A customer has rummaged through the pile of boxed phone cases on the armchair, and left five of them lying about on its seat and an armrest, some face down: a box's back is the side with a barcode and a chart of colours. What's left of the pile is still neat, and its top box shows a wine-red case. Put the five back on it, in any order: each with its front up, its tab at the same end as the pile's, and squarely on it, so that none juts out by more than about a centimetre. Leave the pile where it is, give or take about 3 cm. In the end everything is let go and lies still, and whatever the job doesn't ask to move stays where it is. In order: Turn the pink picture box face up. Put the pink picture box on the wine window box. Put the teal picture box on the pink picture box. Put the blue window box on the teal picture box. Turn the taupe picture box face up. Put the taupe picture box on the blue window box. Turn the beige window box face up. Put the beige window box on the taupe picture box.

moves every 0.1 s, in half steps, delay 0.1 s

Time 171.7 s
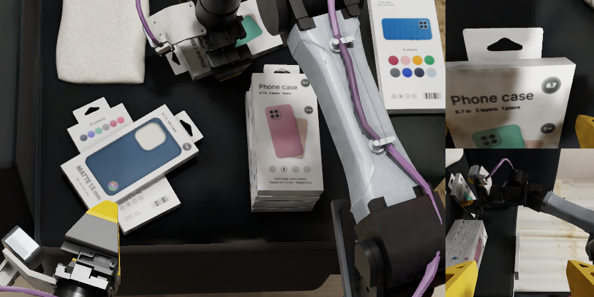C567 R493752334529501596499400501067 L524804419496600508458491590092

L500516500
L500516500
L500510502
L500506500
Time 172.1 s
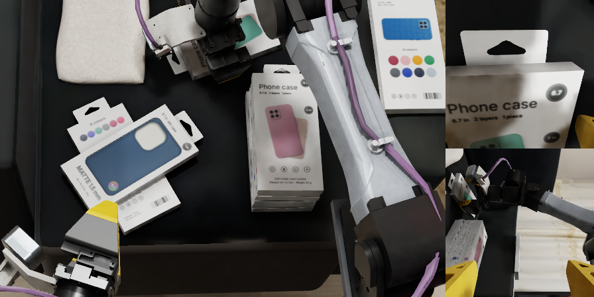C567 R493752334529501596499400501067 L524806419496600507458492591092

hold
hold
hold
hold
hold
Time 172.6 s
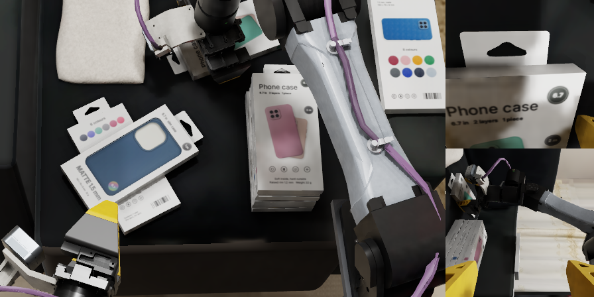C567 R493752334529501596499400501067 L524806419496600507458492591092

hold
hold
hold
hold
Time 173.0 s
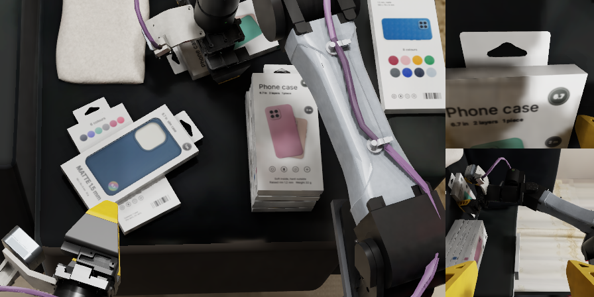C567 R493752334529501596499400501067 L524807419497600506458493591092

hold
hold
L502500502500500500493
L502500502500500500493
L502500502500500500486
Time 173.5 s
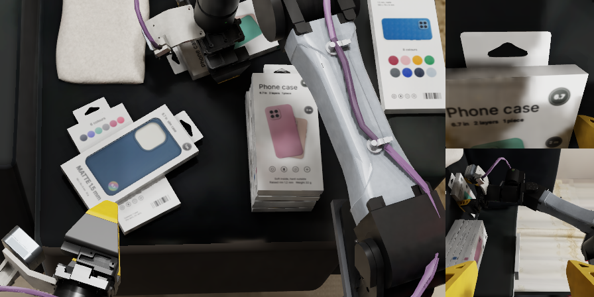C567 R493752334529501596499400501067 L524807419497600506458493591089

L502500500500500500486
L502500502500500500493
L502500502500500500493
L500482502500500500493
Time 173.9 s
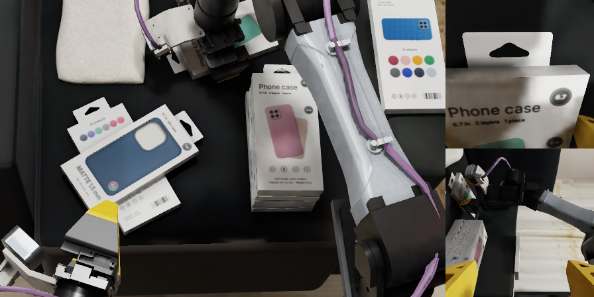C567 R493752334529501596499400501067 L524807419497600506458493591088

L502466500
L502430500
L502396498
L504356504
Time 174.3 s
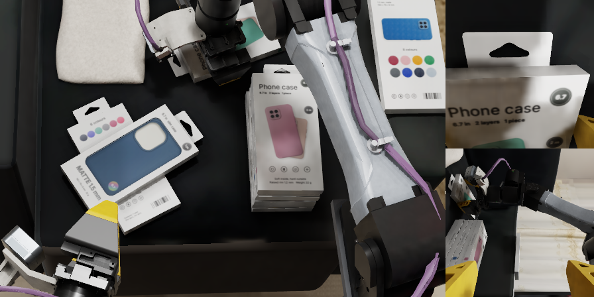C567 R493752334529501596499400501067 L525806416498600503458497591088

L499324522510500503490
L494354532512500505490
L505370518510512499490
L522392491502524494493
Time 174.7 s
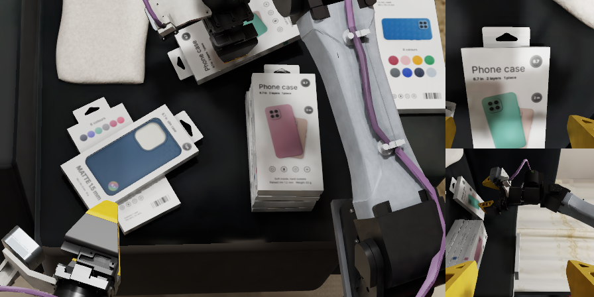C567 R493752334529501596499400501067 L524787417497600505459494591079

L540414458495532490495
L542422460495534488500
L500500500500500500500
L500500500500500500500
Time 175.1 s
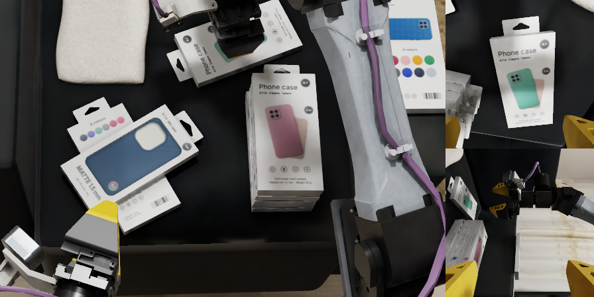C567 R493752334529501596499400501067 L528779412502600501469499595073

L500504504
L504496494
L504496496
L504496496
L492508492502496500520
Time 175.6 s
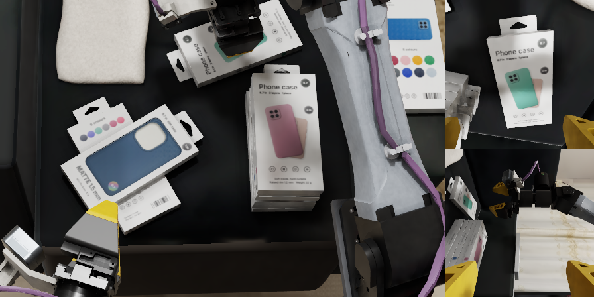C567 R493752334529501596499400501067 L527779413502600502469499595073

L481520489502494502520
L467546484504488504511
L453568482506484506500
L459568482506486506500
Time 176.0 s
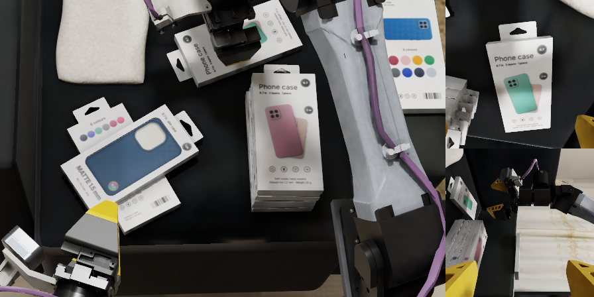C567 R493752334529501596499400501067 L525782412501600502467498594092

L470566491508486506500
L480556505510488508500
L485554511510490508500
L485548511510490508500
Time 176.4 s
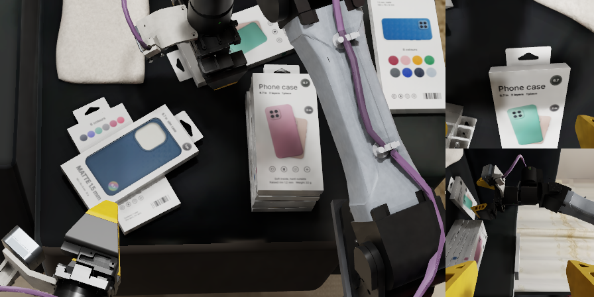C567 R493752334529501596499400501067 L522793408501600503462498592092

L483538517510492508500
L481524525510492508500
L479516529510494508500
L481514525510494508500
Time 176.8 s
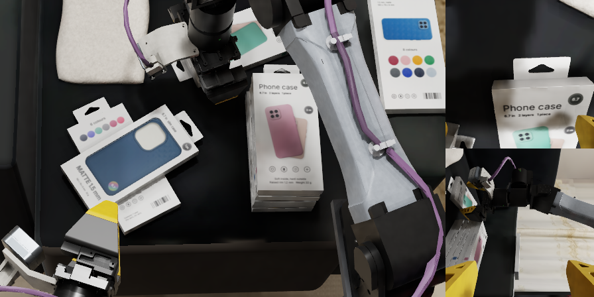C567 R493752334529501596499400501067 L522799407501600503460498592092

L483516519508496508500
L485518515506496508500
L485518517506496508500
L485514517506496508500
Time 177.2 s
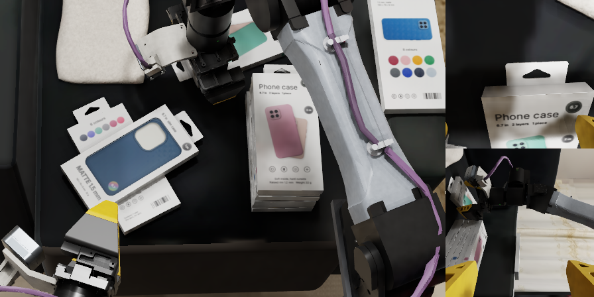C567 R493752334529501596499400501067 L522802408501600504460497592092

L485506517506496508500
L485502517506496508500
L485500517506496508500
L485500515506496508500
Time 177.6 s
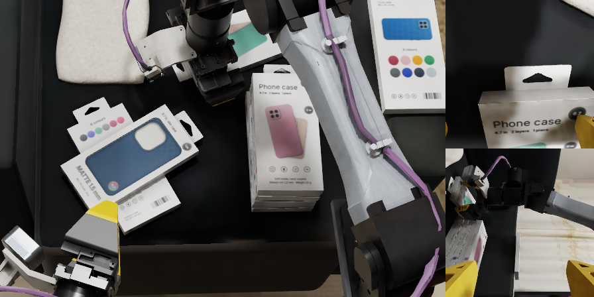C567 R493752334529501596499400501067 L522803408501600504460497592092

L485500513506496506500
L489500511504496506500
L492500508
L496500506
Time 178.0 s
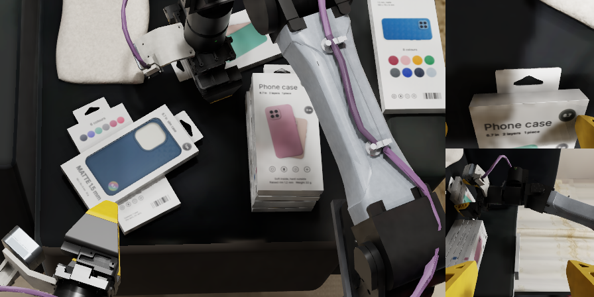C567 R493752334529501596499400501067 L521803410498600506459494591092

hold
hold
hold
hold
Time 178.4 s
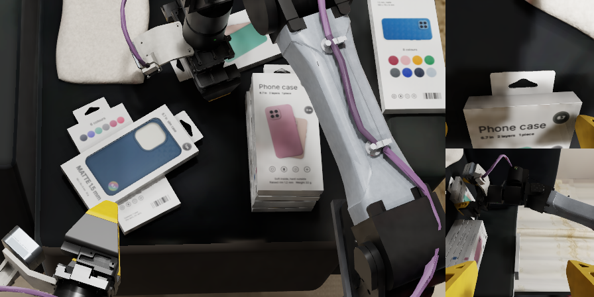C567 R493752334529501596499400501067 L520803410497600506458493590092

L502502506
L499504512
L499504512
L502502504
L504502496
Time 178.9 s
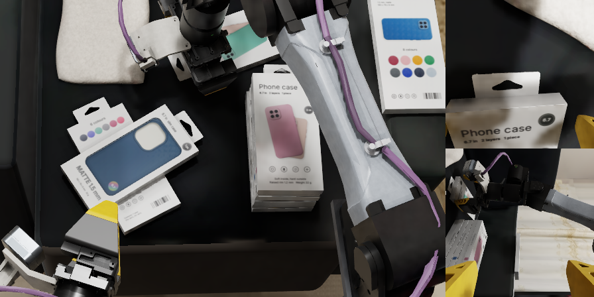C567 R493752334529501596499400501067 L519804413496600509458491590092

L506506492494500496500
L507508488494500496500
L509512486494500496500
L509514486494500496500
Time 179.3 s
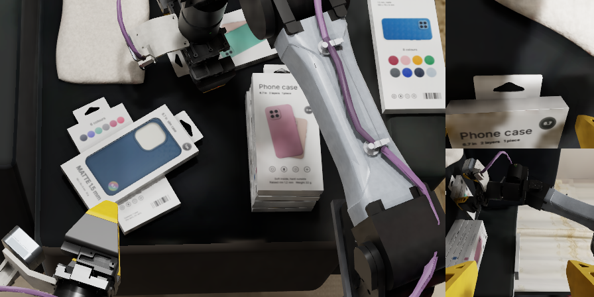C567 R493752334529501596499400501067 L518804415496599509458490590092

L509512488494500496500
L509506488494500496500
L506502490494500498500
L506498490
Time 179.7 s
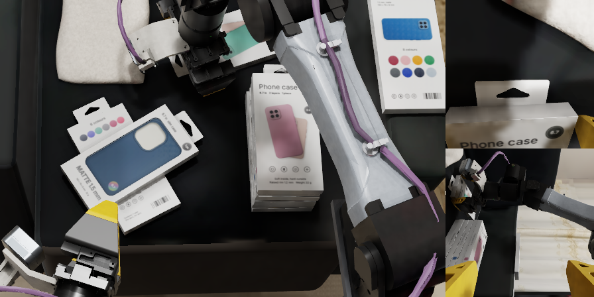C567 R493752334529501596499400501067 L518806414496600508458491590092

L507500488494500496500
L509500486494502496500
L509500488494502496500
L506500490
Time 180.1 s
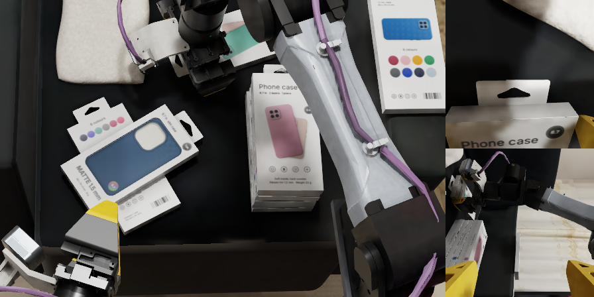C567 R493752334529501596499400501067 L518806414496600508457491590092

L506500492
L504500494
L504500498
hold
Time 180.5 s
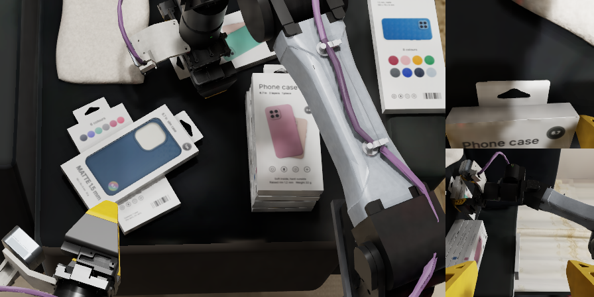C567 R493752334529501596499400501067 L519806413497600506457493590092

hold
L502500502502500500493
L502500502502500500493
L502500502502500500486
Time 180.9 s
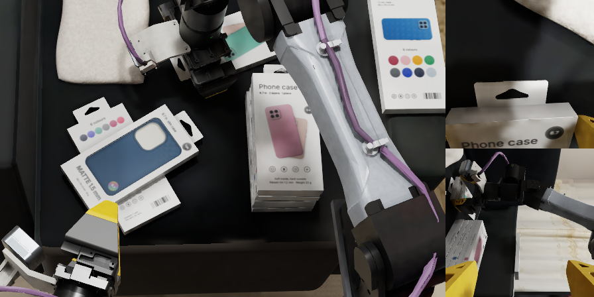C567 R493752334529501596499400501067 L519806413497600505457494590089

L502500502502500500486
L502500502502500500493
L502500502502500500493
L500500504502500500493
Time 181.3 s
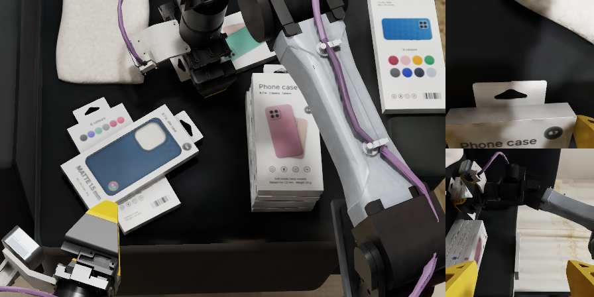C567 R493752334529501596499400501067 L519806413497600505457494590087

L498500508
L495500512
L493500518
L491498522
L489498525
L491500518
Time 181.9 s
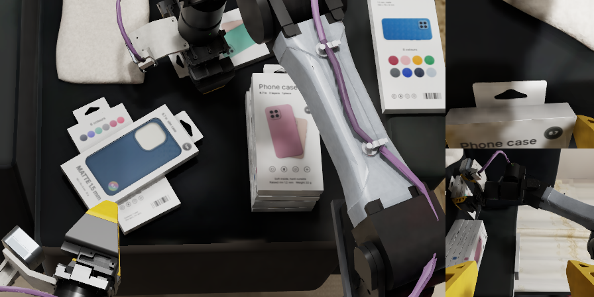C567 R493752334529501596499400501067 L518806414497600506457493590087

L493500516
L493500512
L495500512
L496500508
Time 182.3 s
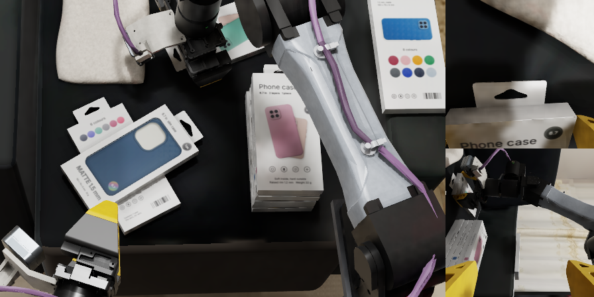C567 R493752334529501596499400501067 L517806417497600507457493590087

L498500504
L498500502498500500514
L498500502498500500506
L498500502498500500505
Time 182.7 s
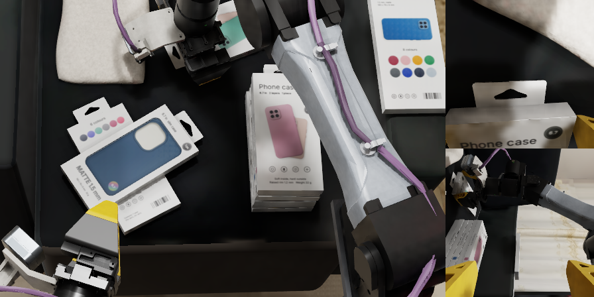C567 R493752334529501596499400501067 L517806418497600507457492590090

hold
hold
hold
hold
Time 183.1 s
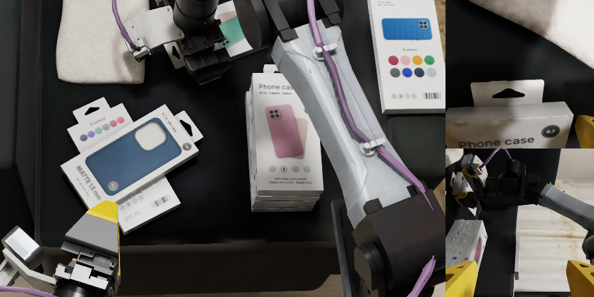C567 R493752334529501596499400501067 L517806418497600506457493590092

hold
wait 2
L508500504
L516500507
L527502513498500498500
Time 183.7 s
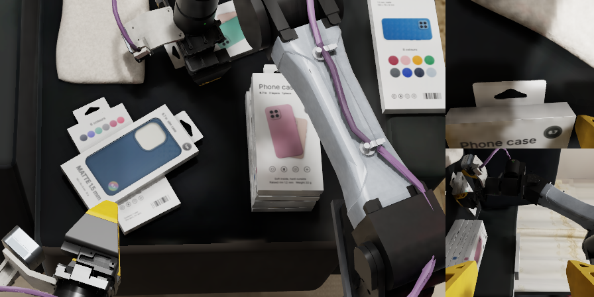C567 R493752334529501596499400501067 L517806418497600506457493590092

L539502518
L551502523496500498500
L557502519494498498500
L543502512496496498500
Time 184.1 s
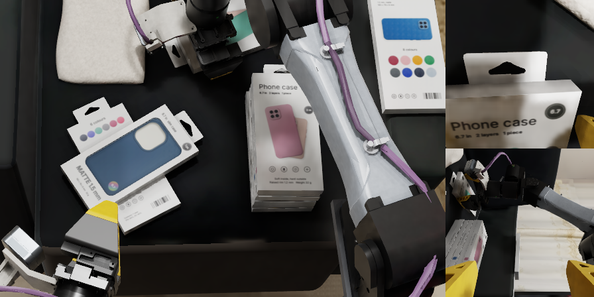C567 R493752334529501596499400501067 L522806421497600506460494591092

L538502508494494498500
L530502504494494498500
L528502505496494498500
L528500503496496498500
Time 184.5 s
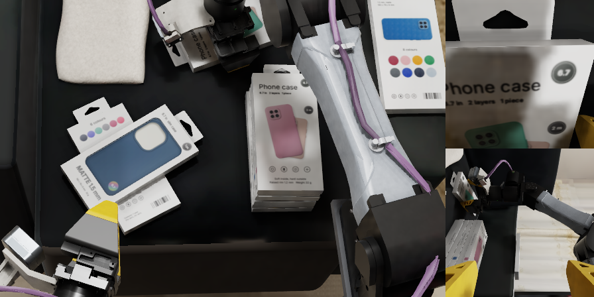C567 R493752334529501596499400501067 L528807424498600504460495591092

L528500503496496498500
L524502505496496498500
L522502503496496500500
L520502501496496500500
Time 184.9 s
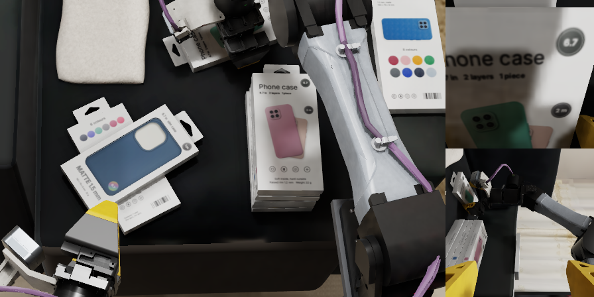C567 R493752334529501596499400501067 L531807426499600503460496591092

L522502499496496500500
L514500499
L508500498
L504500498
